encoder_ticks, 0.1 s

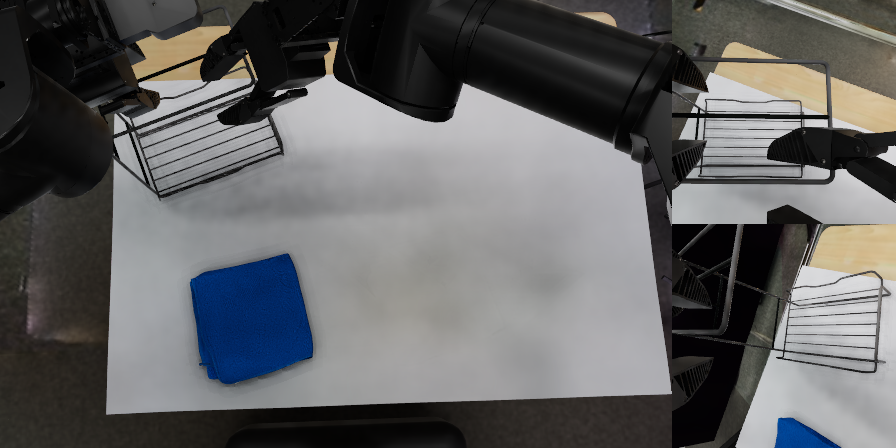R joints 76 -168 -65 -72 117 -6 -45, 505 124 270, -9 65 -76, -93 -33 -17, 41. L joints -80 48 -74 -111 -2 78 -73, 529 217 269, 25 -10 -96, -92 -32 -20, 40. Camera 204 6 990, 20 -1 -98, -4 -100 0
2908,140,1314,1233,3377,1984,1542,41,1135,2592,1201,786,2030,2939,1217,40

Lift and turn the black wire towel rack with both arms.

2917,137,1311,1240,3380,1983,1543,41,1147,2590,1207,792,2032,2933,1226,40
